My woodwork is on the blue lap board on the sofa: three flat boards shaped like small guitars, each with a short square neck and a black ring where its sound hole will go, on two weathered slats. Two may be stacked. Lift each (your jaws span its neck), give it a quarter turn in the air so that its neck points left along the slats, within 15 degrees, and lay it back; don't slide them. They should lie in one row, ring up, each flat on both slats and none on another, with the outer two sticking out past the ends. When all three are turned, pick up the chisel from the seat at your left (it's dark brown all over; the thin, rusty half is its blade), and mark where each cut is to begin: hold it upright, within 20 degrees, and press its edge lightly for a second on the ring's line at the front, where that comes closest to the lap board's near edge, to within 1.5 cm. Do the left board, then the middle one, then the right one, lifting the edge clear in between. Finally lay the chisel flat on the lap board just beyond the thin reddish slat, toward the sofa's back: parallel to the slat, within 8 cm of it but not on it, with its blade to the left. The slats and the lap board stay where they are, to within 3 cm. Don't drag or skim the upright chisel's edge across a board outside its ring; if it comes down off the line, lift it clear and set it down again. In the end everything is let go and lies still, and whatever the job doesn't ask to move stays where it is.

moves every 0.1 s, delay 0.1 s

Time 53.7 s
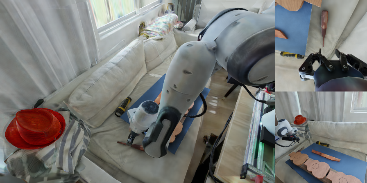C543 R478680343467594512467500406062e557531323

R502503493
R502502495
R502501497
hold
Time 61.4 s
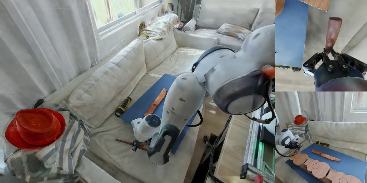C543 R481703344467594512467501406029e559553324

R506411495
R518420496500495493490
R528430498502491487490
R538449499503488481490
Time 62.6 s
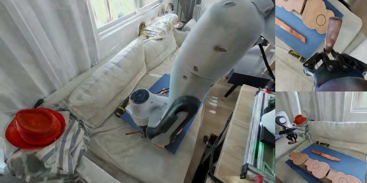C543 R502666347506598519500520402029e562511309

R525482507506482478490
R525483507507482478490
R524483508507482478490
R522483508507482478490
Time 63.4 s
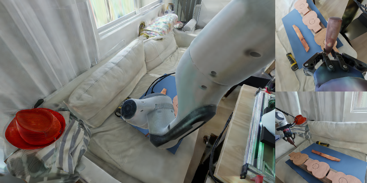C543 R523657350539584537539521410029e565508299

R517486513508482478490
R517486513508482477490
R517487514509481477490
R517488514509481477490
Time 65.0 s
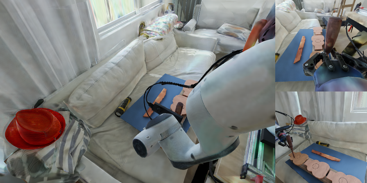C543 R546652357556548567577500436029e566517287

R486510503501497499490
R486508502
R486507502
R486507502
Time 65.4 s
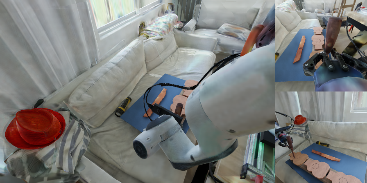C543 R546653357556548568577500436029e566519287

R486506502
R488506502
R491504502
R495502501
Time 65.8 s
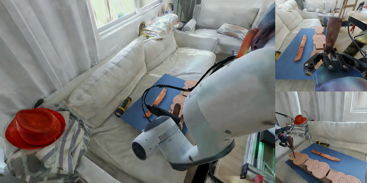C543 R544655357555547569579500438029e565520288

R498500500
hold
R501498498
R501498498
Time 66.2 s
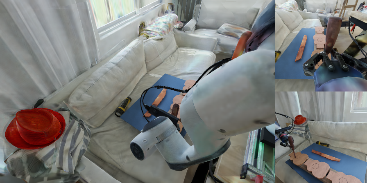C543 R543655358555547569579500438029e565521289

R501498499
R501498499
R501498499
R501498499
R501498499
R501498499
R501498499
R501498500
R501498500
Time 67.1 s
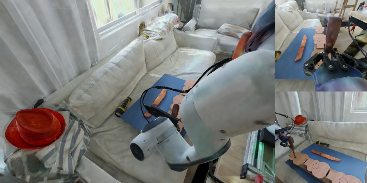C543 R543655357555547569578500438029e565522289

R501498500
R502498501
R501498501
R501502501
R501505500
R501508500
R500511500
R500514500
R500517500
R500519501
R499519501
R497517501
R495516501
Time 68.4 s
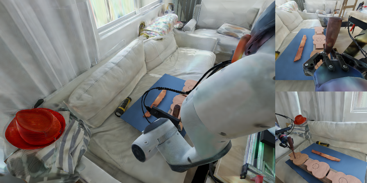C543 R544656357555546570578500438029e565522289

R494515501
R494514501
R495514501
R495514501
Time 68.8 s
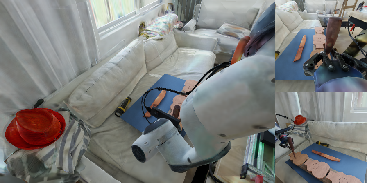C543 R544657357555546570578500438029e565522289

R495514501
R495514501
R495514501
R495514501
R495514501
R495514501
R495514501
R495514501
R495514501
R495514501
R495514501
R495514501
R495514501
R495514501
R495506501
R495499501
R496484502
R496469503
R505464514499501501490
R517463525
R523469526499502499490
R529479531498502499490
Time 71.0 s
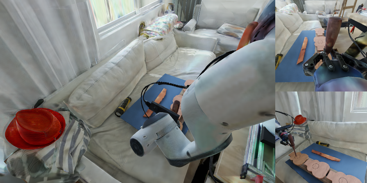C543 R544650361556545570577502437029e565518290

R531487534497502499490
R531492535497501499490
R531493538496502499490
R531494539496502499490e498485521
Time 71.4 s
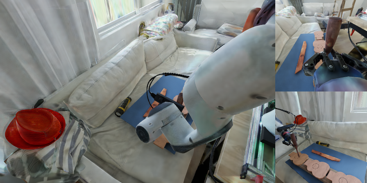C543 R552647371558544569575503434029e565515292

R530494539496502499490
R530494539496502499490
R530493539496502500490
R530493538496502500490
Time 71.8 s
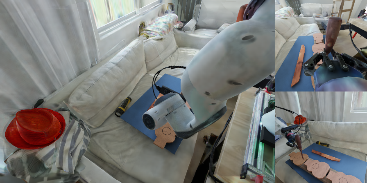C543 R560647383561543567573502432029e563514297

R530494538496502500490
R530496538497502500490
R529497538497502500490
R528502537497501499490
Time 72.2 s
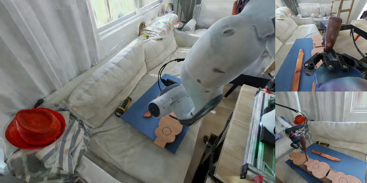C543 R569646395563544564571502429029e562514303

R524506535497501499490
R521509530
R517509526
R512507521498499499490
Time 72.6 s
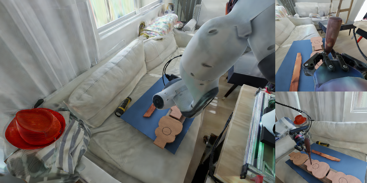C543 R576647404565544562568502427029e561516308

R506508515
R502509510
R498510508
R497511506
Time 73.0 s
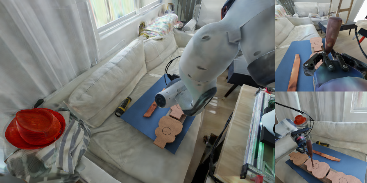C543 R579650407565544562568502427029e560519310

R497513505
R498514504
R498514504
R499511504
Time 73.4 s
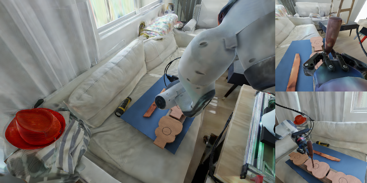C543 R579652407565543563569501428029e559521310

R499508504
R499505503
R499504502
R499504502
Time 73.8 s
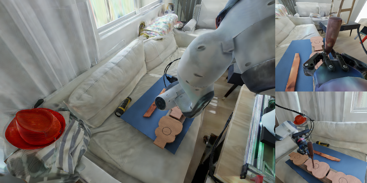C543 R578653408565543563569501428029e559523311

R499504502
R500503501
hold
hold
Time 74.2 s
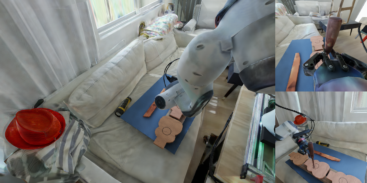C543 R578654408565544562569501428029e559523311

hold
hold
hold
hold
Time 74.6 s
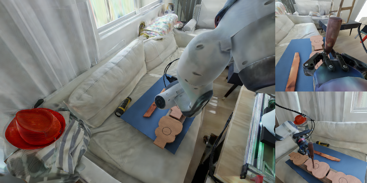C543 R578654408565545562569500428029e559523312

hold
R498500499
R496502498
R495505497
R496507498
R498508498
